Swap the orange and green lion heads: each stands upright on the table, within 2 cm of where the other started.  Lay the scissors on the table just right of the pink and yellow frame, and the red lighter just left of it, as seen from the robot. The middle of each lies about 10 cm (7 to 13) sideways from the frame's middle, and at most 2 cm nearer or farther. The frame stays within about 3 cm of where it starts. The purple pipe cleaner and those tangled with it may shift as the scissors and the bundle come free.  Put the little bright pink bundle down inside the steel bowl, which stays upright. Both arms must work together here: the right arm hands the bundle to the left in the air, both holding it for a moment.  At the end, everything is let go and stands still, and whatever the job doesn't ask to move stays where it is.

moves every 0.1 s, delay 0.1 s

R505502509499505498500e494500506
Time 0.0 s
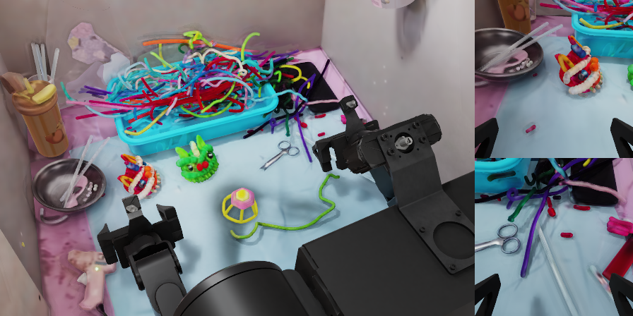C551 R550717437467564569591500542099e605711343 L446716388461538584591499542100e487710275

R518507529496517495500e479501518
R528506550494528493500e463499536
R525502554493533495500e450496546
R516500541492529497500e453492541
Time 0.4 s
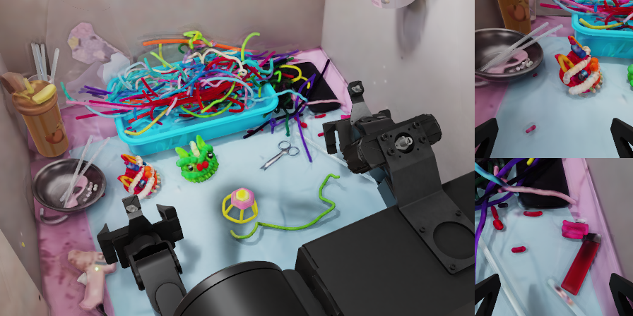C551 R563717453502570572599489508099e597710352 L446716388461538584591499542100e487710275

R505504523493519499500e466493526
R498506508496508501500e483497510
R496508499497502502500
R497507497
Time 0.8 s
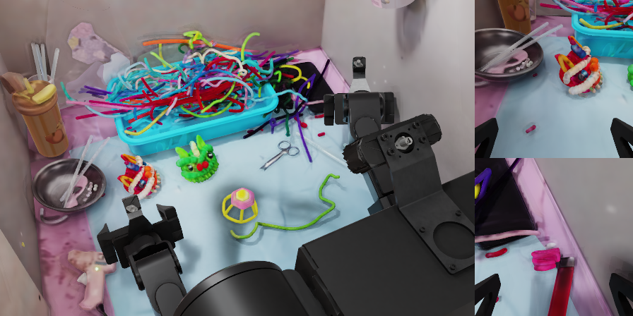C551 R565716460515573567599487492099e588708361 L446716388461538584591499542100e487710275

R497507497
R496506497
R497506497
R497504497
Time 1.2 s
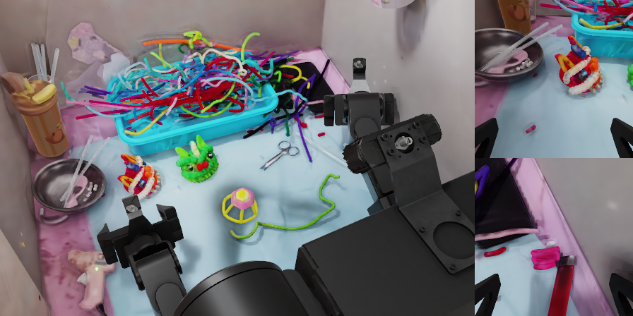C551 R565716460515573566599488491099e587708361 L446716388461538584591499542100e487710275

R498503498
R499502499
R499502499
hold
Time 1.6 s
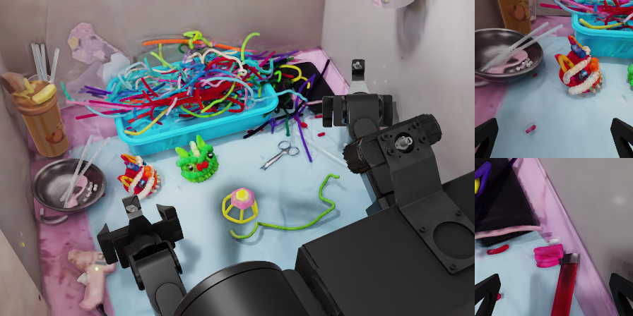C551 R564717459514574566599489491099e587708361 L446716388461538584591499542100e487710275

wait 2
R501507505500500500495
R502513510500500500495
R503521514499500499490
R505523518500500499490
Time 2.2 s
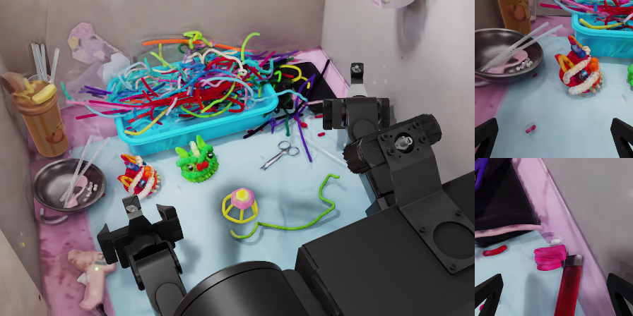C551 R564723461513574566599489492091e587708361 L446716388461538584591499542100e487710275

R505518517500500499490e508495515
R505513513500500499490e509496513
R508506511501500497490
R507505507500500498490
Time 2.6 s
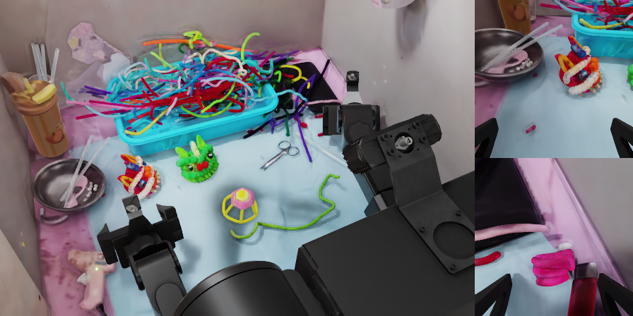C551 R563729465512574566599491492074e587707363 L446716388461538584591499542100e487710275

R508505505500500497490
R508504504499500497490
R509503503499501497490
R510503503499501497490
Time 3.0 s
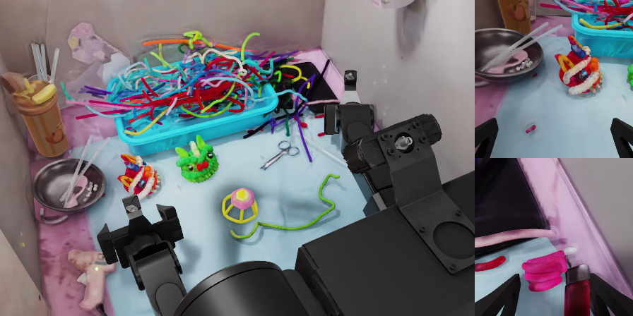C551 R562730466511574566599491492059e587707364 L446716388461538584591499542100e487710275

R510502504500501498490
R510501504500501498490
R510501503500501497490
R510501503500501498490
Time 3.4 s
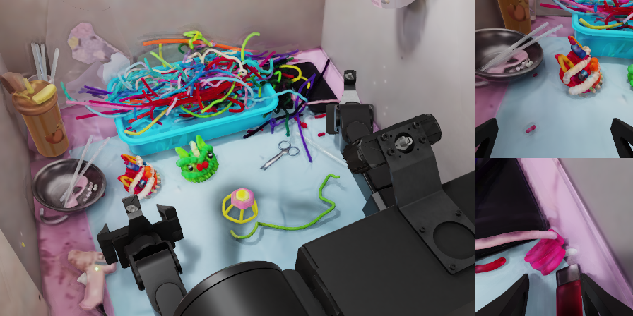C551 R562730466512574566599491492045e587707364 L446716388461538584591499542100e487710275

R509501502500500498490
R508501502500500498490
R508501502500501499490
R507501502500501499490
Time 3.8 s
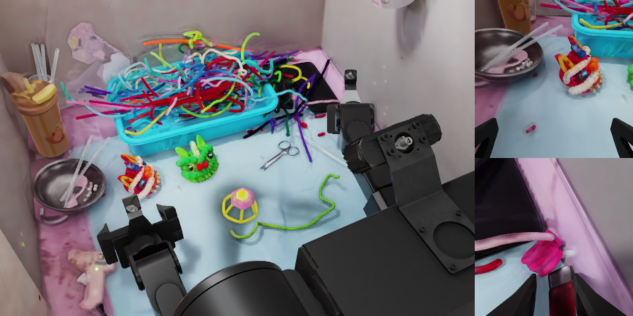C551 R563730466512574566599490493029e587707364 L446716388461538584591499542100e487710275

R507499501500501499490
R507499501500501499490
R506499501500501499490
R505499501500501499495
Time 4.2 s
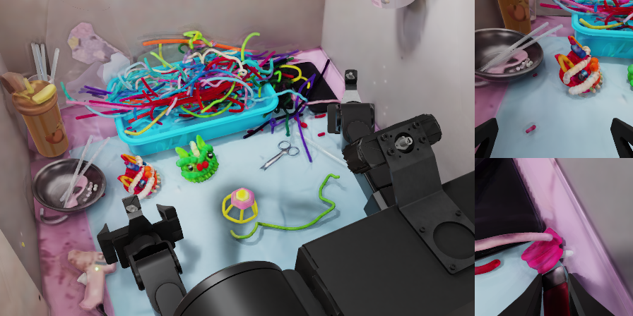C551 R563730466513574566599490492023e588707365 L446716388461538584591499542100e487710275

R505499501500501499495
R501491501503500499495
R498482501505500499505
R495471501506499500500
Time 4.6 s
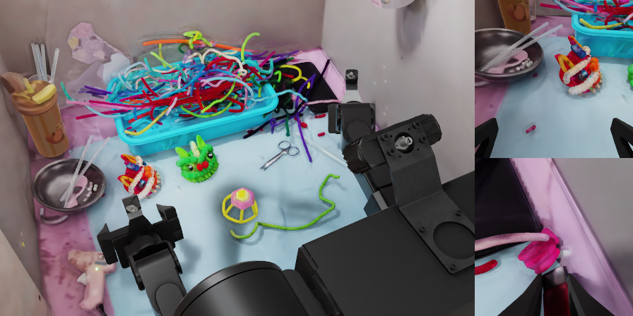C551 R564729466515574566599488491023e588707365 L446716388461538584591499542100e487710275

R492463501507498500500e505499504
R492471502507498500500e505499503
R496482503505498500500
R499491501
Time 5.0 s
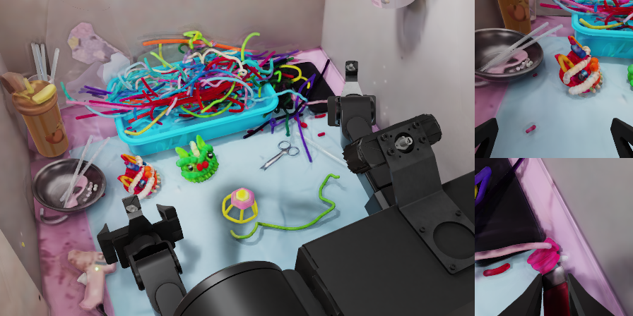C551 R563722466514571569599489491023e588707365 L446716388461538584591499542100e487710275

R499491501
R499491501503500500500
R499491501503500500500
R498493500
R499496500
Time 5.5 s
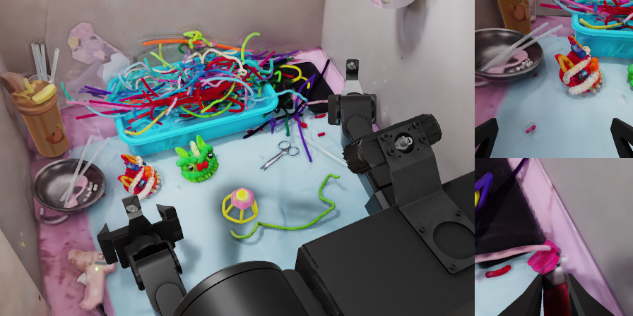C551 R562720466514570570599489491023e588707366 L446716388461538584591499542100e487710275

hold
hold
hold
L500497504498496498495
L500495509496492496495
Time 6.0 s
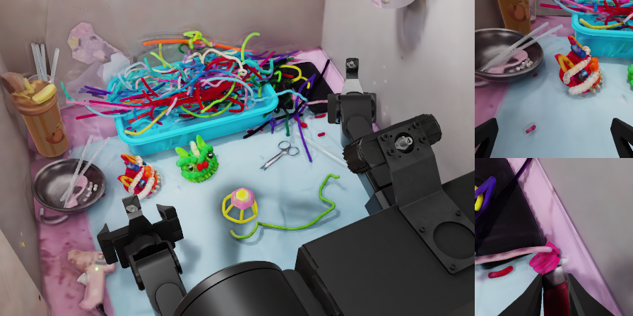C551 R562720466514569571599489491023e589707366 L445717387460541582589499545097e489711277

L503486520498489494490
L506481526498487492490
L506481527497487491490
L506483527497487491490e505499549
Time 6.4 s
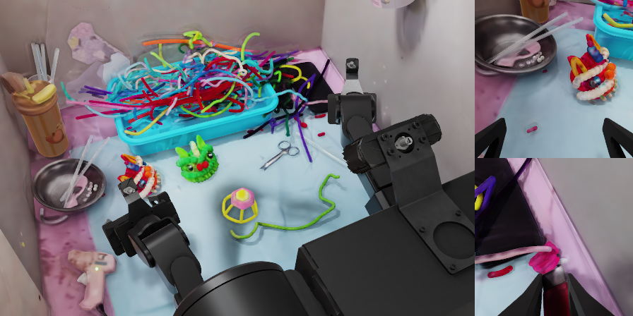C551 R562720466514569571599489491023e589707365 L445713393449552569579496562082e493712290

L505486526496486492490e498496549
L506490526494488493490
L507494529496488490490
L507496530497487489490e497488550
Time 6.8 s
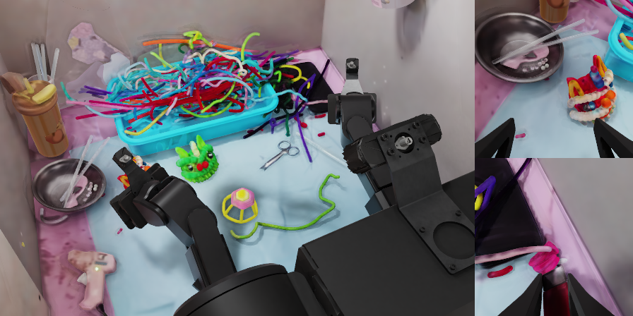C551 R562720466514569571599489491023e589707365 L445708401442562553563493578065e494710309

L503501529497486489490e489485547
L499502530497488493490
L498506528497486491490
L504508527497487489490e494480542
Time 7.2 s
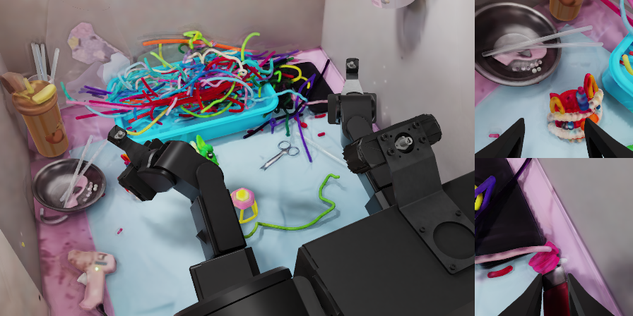C551 R562720466514569571599489491022e589707365 L443708410441571537542487590048e492705326

L505506520498493492490e484485526
L500503517497496496490
L493505510497492496492
L494503512498493496500e483485520
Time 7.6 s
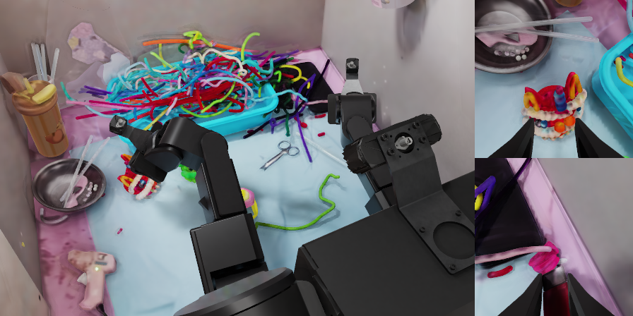C551 R562720466514569571599489491022e589707365 L445711416445578529529486595032e490699337

L497500512499494496500e481486517
L498500509498498500500
L493501505498497500500
L494503505498496497500e484489510
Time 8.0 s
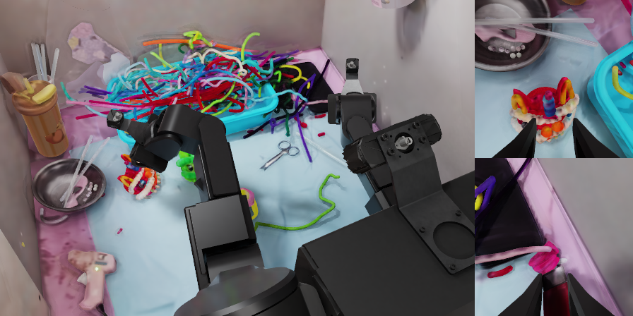C551 R562720466514569571599489491022e589707365 L446710420446580525523485596032e486694343

L496501508498495496500e483486513
L490496508498496501500
L494499505
L499503501
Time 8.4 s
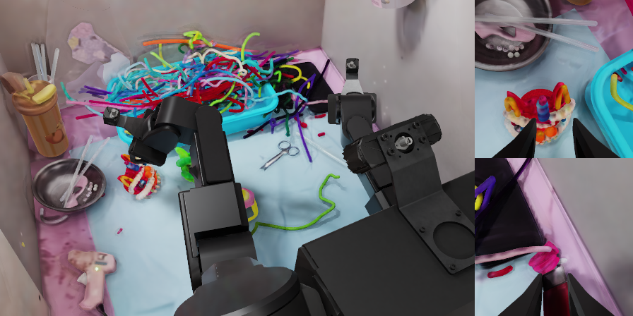C551 R562720466514569571599489491022e589707365 L444710422448583522517485597032e483691346

L500502500
hold
hold
hold
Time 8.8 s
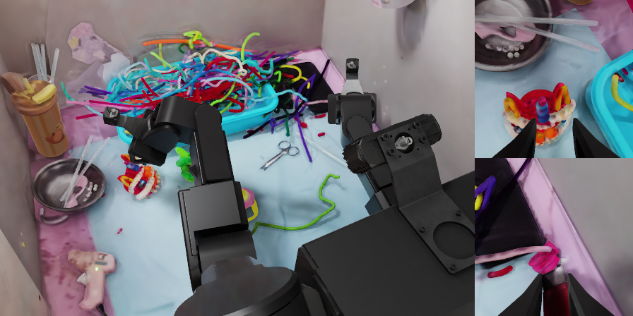C551 R562720466514569571599489491022e589707365 L444711422448583521517486598032e483691347

hold
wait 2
L497505499499498498500
L494512497499497497500
L492515496498496497500
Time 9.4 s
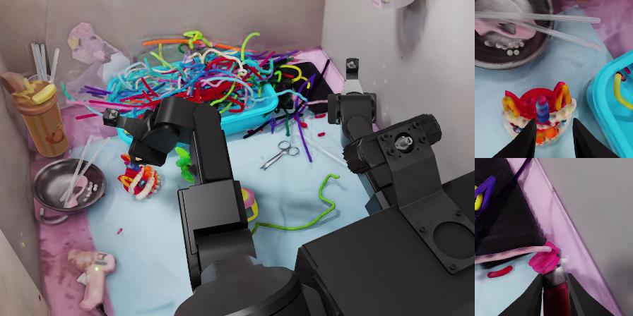C551 R562720466514569571599489491022e589707365 L444713422450584520515486598032e483690347

L493517494497496496500
L495514497498498497495e492498500
L497511498499499500495e493500498
L493507497499500503500
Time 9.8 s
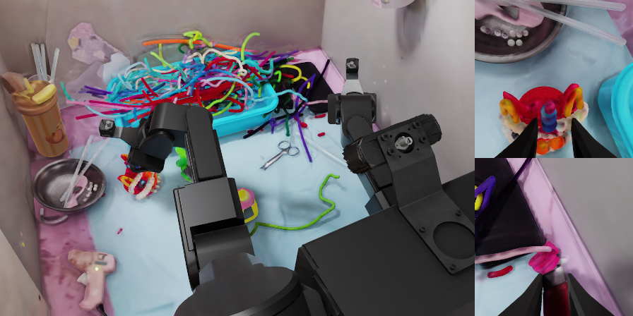C551 R562720466514569571599489491022e589707365 L443718422452586517511486599026e482690348

L496509496
L497509495498499500495
L498507495498500500495
L499508496498500499490
